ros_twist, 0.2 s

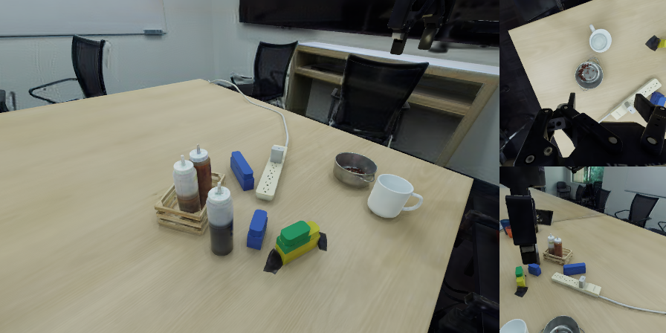R 469 -70 364, -7 -5 -100, 40 91 -7, 87. Camera 410 535 420, 49 -66 -57, -78 -62 4

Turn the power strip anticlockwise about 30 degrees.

twist: {linear: {x: 0.259, y: 0.124, z: -0.222}, angular: {x: -0.03, y: -0.12, z: -0.74}}
gripper: {position: 0.088}
